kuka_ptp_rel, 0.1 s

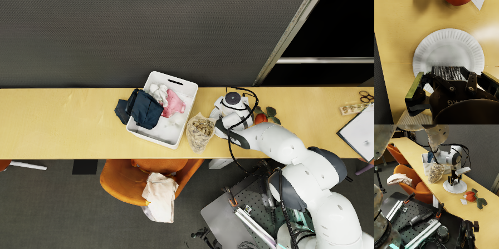R joints 2 52 -9 -93 -1 143 -64, 666 -92 23, -4 -12 -99, -87 49 -2, 82. Camera 455 310 1182, 26 -15 -95, -51 -86 -1

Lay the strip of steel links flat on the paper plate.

PTP_REL {A1 0.04, A2 0.35, A3 -0.01, A4 0.18, A5 -0.01, A6 0.11, A7 0.08}
GRIP(41.5)
